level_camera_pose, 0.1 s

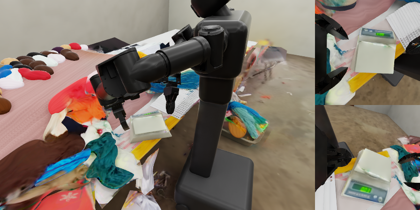R 73 642 888, -5 79 -61, -56 48 67, 0. L -166 661 793, 22 96 15, 33 7 -94, 94. Camera 736, 0 56 83, 100 0 0
R518661472495579439444548567000 L458665448522596515533507406094

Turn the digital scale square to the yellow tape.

R516661474495580441440545566000 L460664447523596516537507407094
